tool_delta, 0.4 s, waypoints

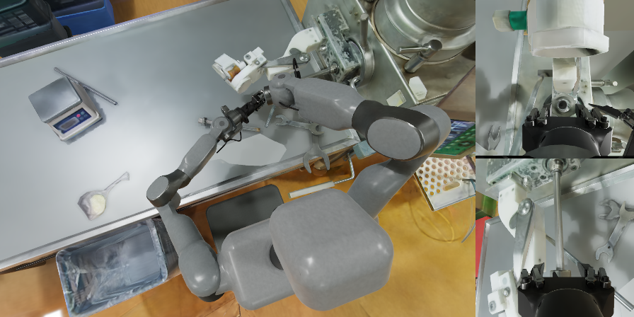R 183 905 544, 14 82 55, 28 50 -82, 66. L 153 951 561, 75 0 66, 0 -100 0, 46. Camera 1212, 0 97 25, 100 0 0

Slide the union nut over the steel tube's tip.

R500500500500500500501 L494499514500500500454
